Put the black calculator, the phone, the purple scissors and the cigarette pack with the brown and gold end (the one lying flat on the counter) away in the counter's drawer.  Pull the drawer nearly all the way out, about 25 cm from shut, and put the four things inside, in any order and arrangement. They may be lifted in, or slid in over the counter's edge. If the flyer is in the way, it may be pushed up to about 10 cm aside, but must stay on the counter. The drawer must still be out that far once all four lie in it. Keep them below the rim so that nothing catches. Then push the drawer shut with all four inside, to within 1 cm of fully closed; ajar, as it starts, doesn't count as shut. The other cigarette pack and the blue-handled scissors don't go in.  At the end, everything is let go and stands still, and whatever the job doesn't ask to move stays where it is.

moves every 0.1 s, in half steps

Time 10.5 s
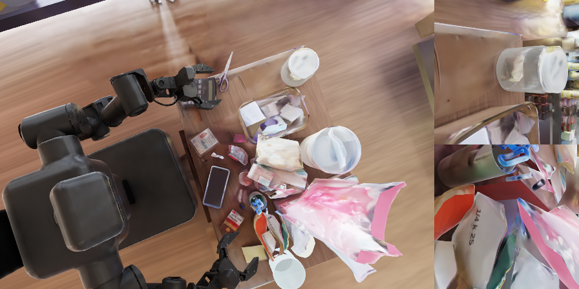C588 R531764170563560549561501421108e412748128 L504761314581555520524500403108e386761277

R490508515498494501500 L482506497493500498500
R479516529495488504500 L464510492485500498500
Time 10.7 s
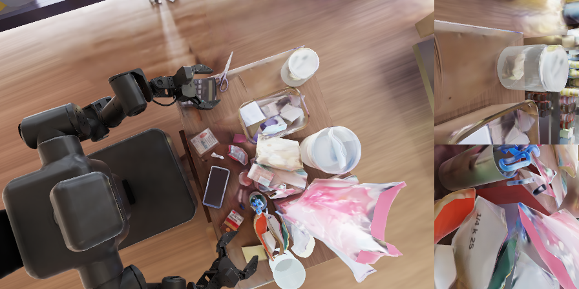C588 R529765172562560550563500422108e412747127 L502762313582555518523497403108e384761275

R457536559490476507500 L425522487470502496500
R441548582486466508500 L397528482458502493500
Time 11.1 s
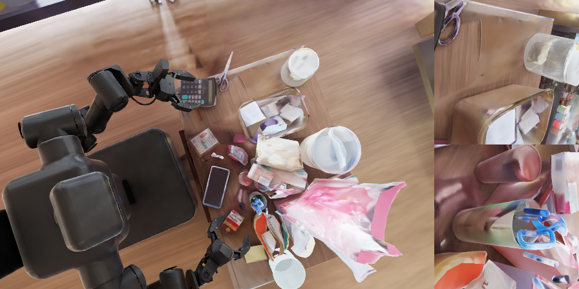C588 R518774188545569556579498439108e417743117 L484766307585552498518467407108e370758265

R426558597483458511500 L390534493461498495500e386462475
R431554598484458511500 L382542501462496497500
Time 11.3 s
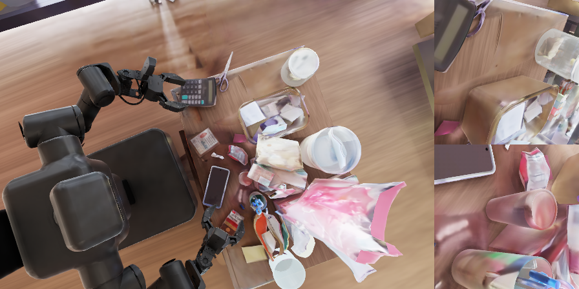C588 R510780198533574558588498452108e425742113 L473768305587548490516453413108e359755262

R434554594484460511500 L379548492455498496500
R436550594484462509500 L377550484451500496500
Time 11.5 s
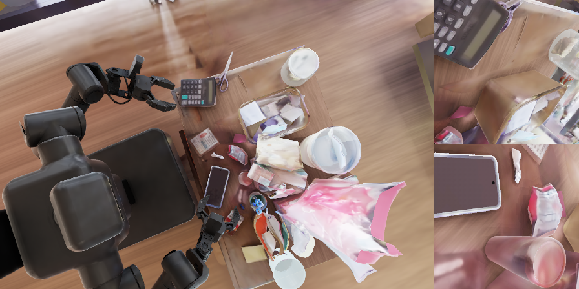C588 R503786208522579557594499465108e434742113 L462772303588543481514438423108e349749259

R454534570489472505500 L389564476449500496500
R472520548492480502500 L406572463444500495500e437450498
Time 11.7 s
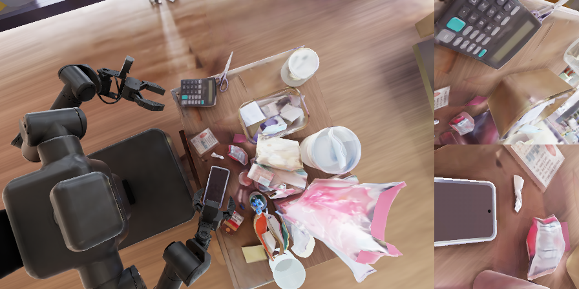C588 R499789214515581556596500473108e441743115 L451778300589536473511424436108e343744257

R490512522496490501500 L439586447442502494500e460468512
R500502506 L461598437444504495500
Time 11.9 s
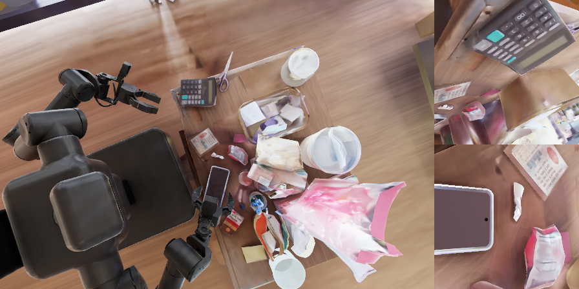C588 R498790216514582556597500476108e444743116 L446786294590527465508412453108e339742259

L491600426444504494500
L512602426448504492500
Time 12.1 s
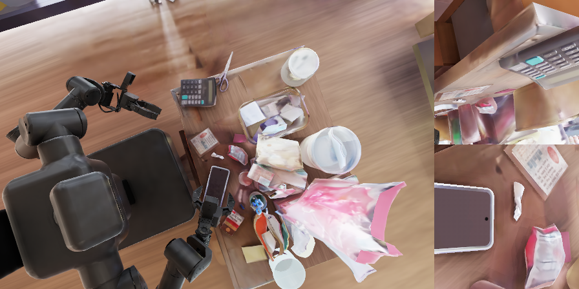C588 R498790216514582556597500476108e444743116 L445796287590517460505404471108e341744261

L525592428452504491500e538534543
L526588432454502493500e544534550
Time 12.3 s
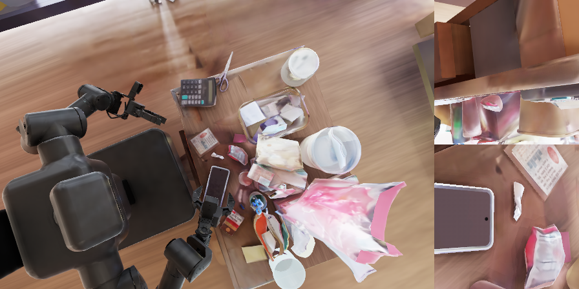C588 R498790216514582556597500476108e444743116 L448805280590507457501401488108e346747264

L514568450468504497500
L511544466480502497500
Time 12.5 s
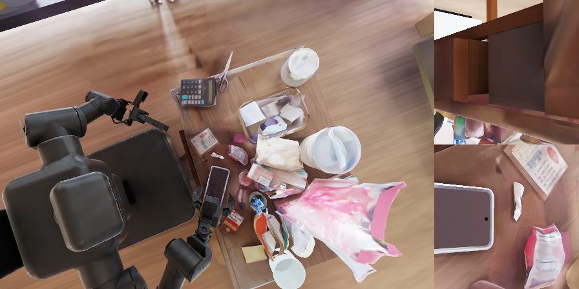C588 R498790216514582556597500476108e444743115 L449811275590501456500400498108e350750267

L507518490493500498500
L503506495e500500513
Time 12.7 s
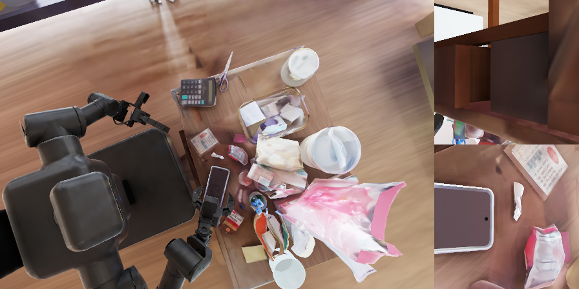C588 R498790216514582556597500476108e444743115 L450813274590499456500400500108e351751268

Le495496512
L497504497
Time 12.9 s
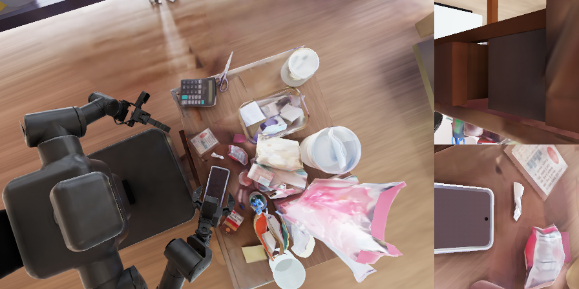C588 R498790216514582556597500476108e444743115 L450812274590499456499400500108e351751269

L497504497
hold
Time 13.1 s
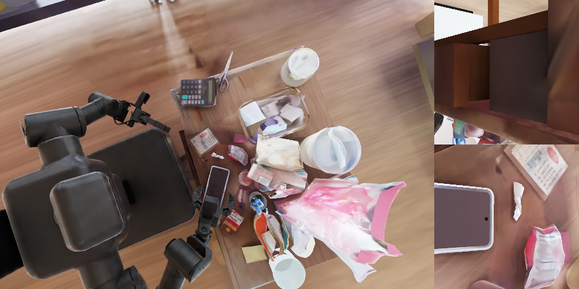C588 R498790216514582556597500476108e444743115 L450813274590500456500400500108e351751269

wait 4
R498504494500500500494 L519500488500500500493
R495508491500502500494 L537500479500500500493
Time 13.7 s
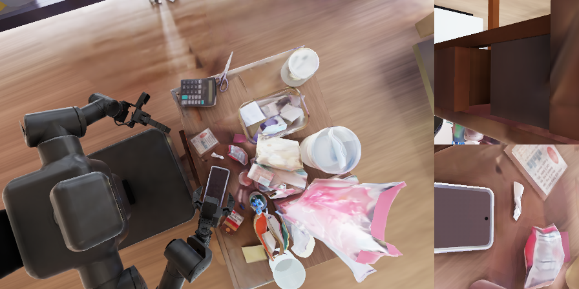C588 R498790215514582556597500476106e444743115 L451814273590501456501400500106e351751268

R498520499498502501494 L556494469499500498487
R502526514 L561492465499500498490e514508506
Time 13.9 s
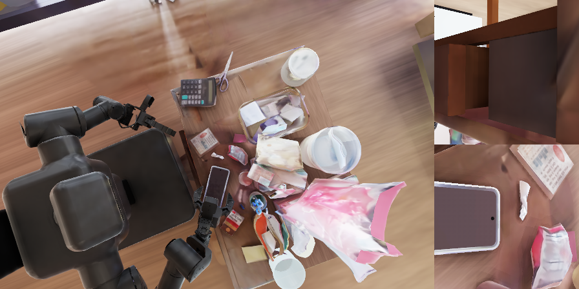C588 R498792215514582555597500476102e443743115 L457813270590500456500400500099e353752267

R504524520 L550492473499502498493e507504517
R504518520 L533498476
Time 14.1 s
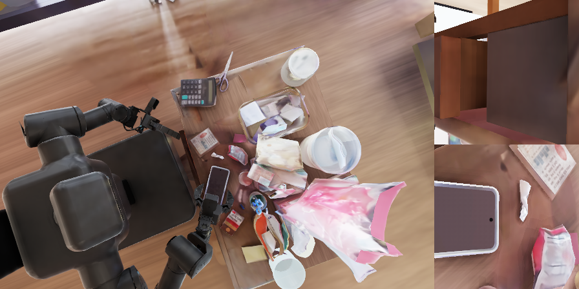C588 R498795217514582555597500476101e443744116 L461813267589500455500400500094e354753269

R503510512502500499462 L520498490500500500467
R502502506502500499462 L510496497499500498468
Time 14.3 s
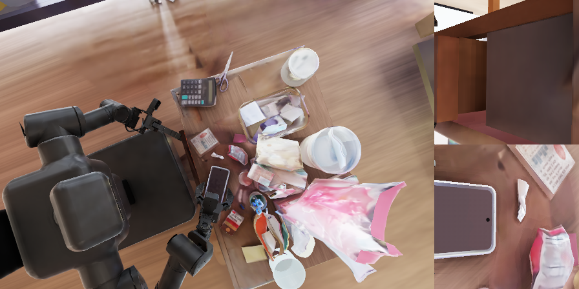C588 R498795218514582556597500476088e443744117 L463813266590500456500400501082e355753269

R500500500500502500468 L504496501499500498475e494496521
R500500500500500500484 L501504498502500501486e494496521
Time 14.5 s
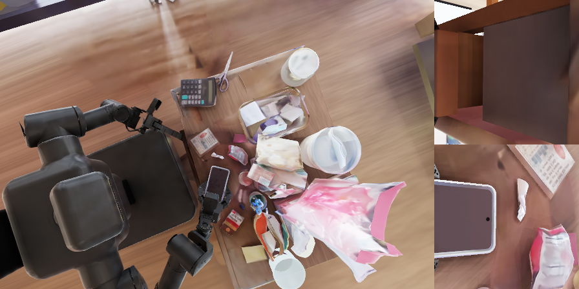C588 R498796218514582556597500476079e443744117 L463812267590499456499400501077e354753270

R500500500500500500486 L499504496502500501486
R500500500500500500486 L499504496501502502486
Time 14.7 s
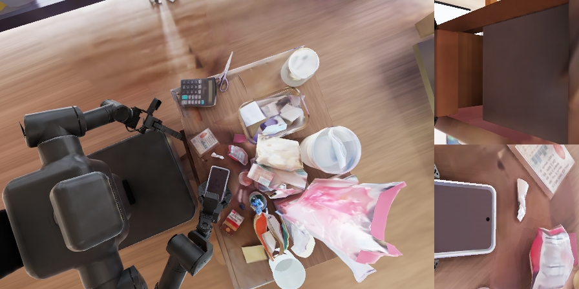C588 R498796218514582556597500476079e443744117 L463812267590499456499400500077e354753271

R500500500500500500486 L499504498
L499504498
